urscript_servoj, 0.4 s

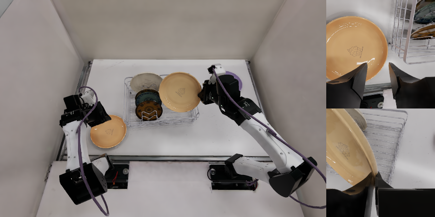R joints 31 62 65 -30 4 14, 289 -136 280, 77 39 -51, 34 -92 -18, 4. L joints 23 57 48 -51 26 -1, 224 319 150, 59 -22 -78, 18 -90 40, 38. Camera -170 26 940, 50 1 -87, 1 -100 0
servoj([0.5358, 1.0784, 1.1263, -0.5263, 0.0704, 0.2428]) # right
rq_move(242) # right
servoj([0.3976, 0.9891, 0.8360, -0.8827, 0.4539, -0.0257]) # left
rq_move(145) # left

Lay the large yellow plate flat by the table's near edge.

servoj([0.2669, 0.8627, 0.9218, -0.6279, -0.2079, 0.3988]) # right
rq_move(255) # right
servoj([0.1694, 1.0161, 0.8755, -0.6717, 0.2925, -0.0144]) # left
rq_move(143) # left
